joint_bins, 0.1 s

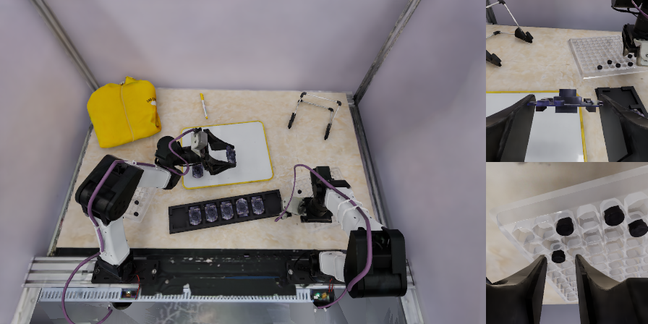R joints 2 75 35 -49 0 -88, 180 -335 26, 0 0 -100, 100 0 0, 30. L joints -25 114 49 75 58 -10, 342 -23 166, 10 -99 10, -99 -10 2, 64. Camera -82 -48 931, 46 -2 -89, 0 -100 2

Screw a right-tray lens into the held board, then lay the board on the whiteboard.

128 127 127 128 128 128 0 128 128 128 128 128 128 69
